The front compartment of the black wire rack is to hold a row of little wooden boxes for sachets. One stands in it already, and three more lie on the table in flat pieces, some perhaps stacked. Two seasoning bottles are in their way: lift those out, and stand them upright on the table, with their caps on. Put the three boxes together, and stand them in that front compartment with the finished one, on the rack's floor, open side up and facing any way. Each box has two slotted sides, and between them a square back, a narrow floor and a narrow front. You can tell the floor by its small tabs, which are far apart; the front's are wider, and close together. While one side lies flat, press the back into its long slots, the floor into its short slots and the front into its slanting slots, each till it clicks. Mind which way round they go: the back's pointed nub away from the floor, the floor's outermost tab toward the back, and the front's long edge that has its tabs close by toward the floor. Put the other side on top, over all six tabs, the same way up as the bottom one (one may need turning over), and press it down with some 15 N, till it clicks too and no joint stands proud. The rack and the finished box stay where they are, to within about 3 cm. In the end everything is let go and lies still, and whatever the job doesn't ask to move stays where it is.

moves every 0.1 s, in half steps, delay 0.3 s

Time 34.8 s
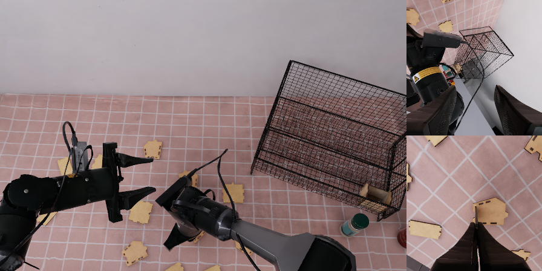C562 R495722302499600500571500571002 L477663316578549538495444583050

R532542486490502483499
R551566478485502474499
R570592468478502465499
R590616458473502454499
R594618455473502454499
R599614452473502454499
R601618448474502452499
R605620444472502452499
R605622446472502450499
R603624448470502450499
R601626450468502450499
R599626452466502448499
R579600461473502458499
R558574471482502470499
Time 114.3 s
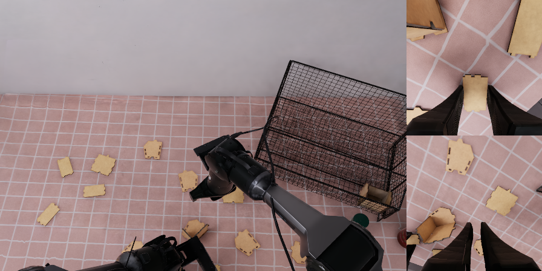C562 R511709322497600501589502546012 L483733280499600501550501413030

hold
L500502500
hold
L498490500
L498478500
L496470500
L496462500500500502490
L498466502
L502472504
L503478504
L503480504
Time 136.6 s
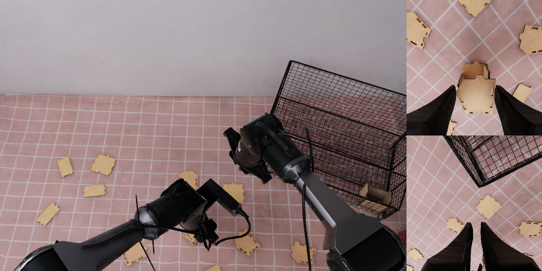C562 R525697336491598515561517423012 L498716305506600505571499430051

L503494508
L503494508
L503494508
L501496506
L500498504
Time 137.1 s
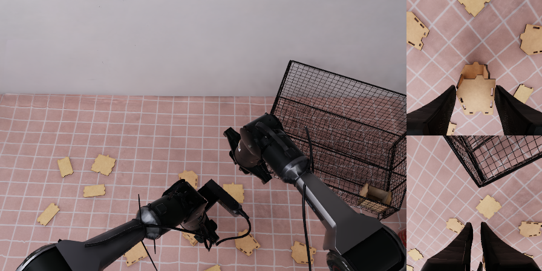C562 R525697336491598515561517423012 L498717305506600505571499429051

hold
hold
L498502502
L498504502
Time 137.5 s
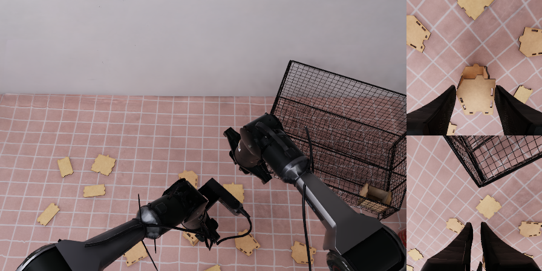C562 R525697336491598515561517423012 L499716305506600506571500429051

L498508502
L496510503502498498490
L496510503
L494510501
L494506499
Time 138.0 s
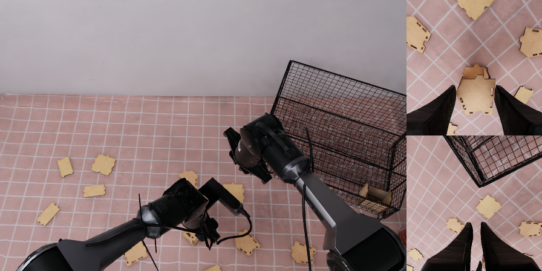C562 R525697336491598515561517423012 L499717306507600507570500429051

L492506497
L492506497
L490506497
L490506497
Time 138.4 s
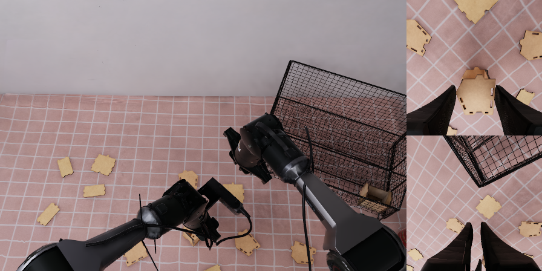C562 R525697336491598515561517423012 L500717306508599508570500429051

L491504495
L494502497
L494502497
L494502497
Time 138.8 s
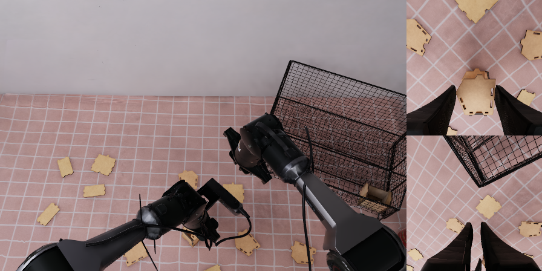C562 R525697336491598515561517423012 L499718306508599508571500429051

L496502498
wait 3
L498496500
L500492498
L495482493
L492472487
L483470478
L479470473500500498490
L490484485
L504494500
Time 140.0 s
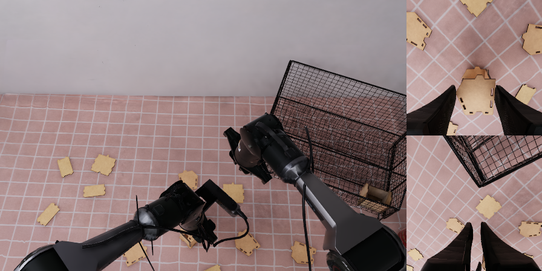C562 R525697336491598515561517423012 L496716304506600506571500429051

L513494508
L513494508
L513492506
L513492506
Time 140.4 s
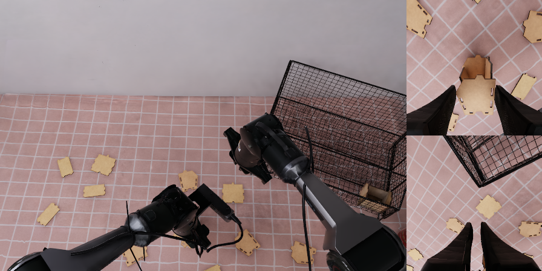C562 R525697336491598515561517423012 L494715302505600505571500429051

L513492506
L513492506
L511492505
L511494505
L508496503
L506498503
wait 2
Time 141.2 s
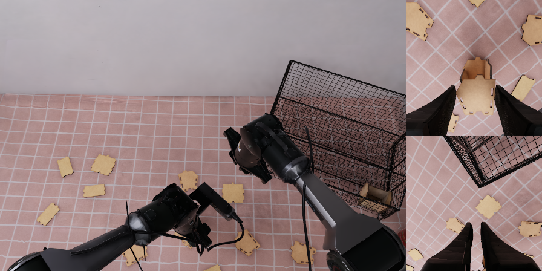C562 R525697336491598515561517423012 L495715303506600506571500429051

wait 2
L503500504
L507500507
L509504509
L509508509
L505510505
L504510502
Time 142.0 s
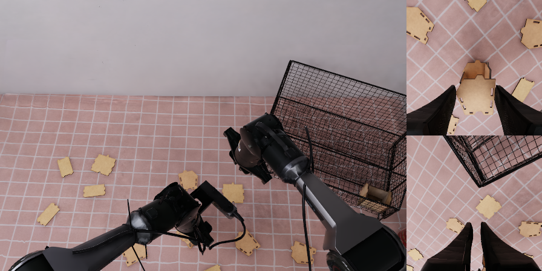C562 R525697336491598515561517423012 L496715304507600507571500429051

L502506502
hold
hold
hold
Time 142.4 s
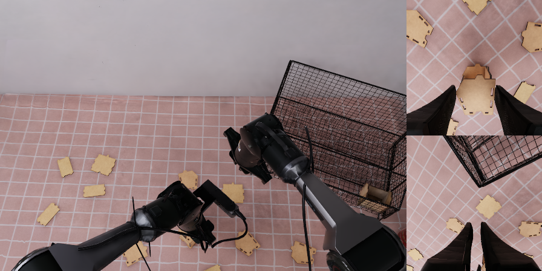C562 R525697336491598515561517423012 L497716304506600507571500429051

hold
L500504498
L500508498
L498510498500502498490
L498512498
L497510496
L495508495
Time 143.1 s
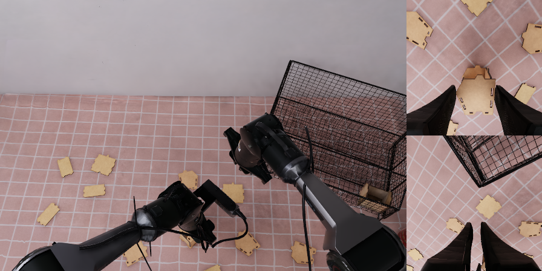C562 R525697336491598515561517423012 L497717305507599507571500429051

L493506495
L493506495
L493506495
L493506495
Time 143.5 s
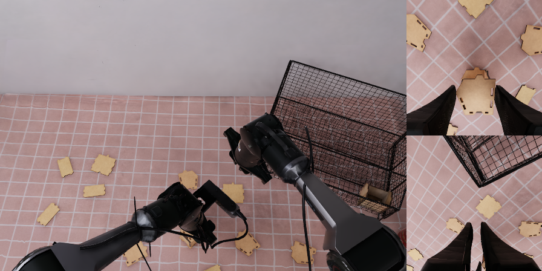C562 R525697336491598515561517423012 L498717305509599508570499429051

L493506495
L493504495
L495502495
L497502496
L496502498
L496502498
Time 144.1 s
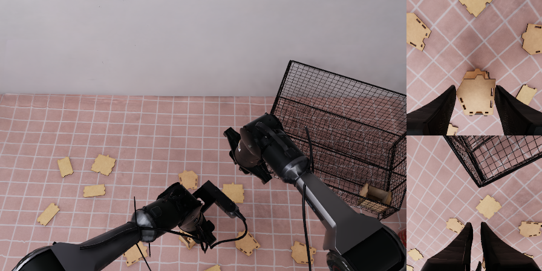C562 R525697336491598515561517423012 L497718305508599507570499429051

L496502498
L496502498
hold
L498502498500500502518
L498502500500500502518
L500500500500500502512
L505496505
L507494505
L507494507
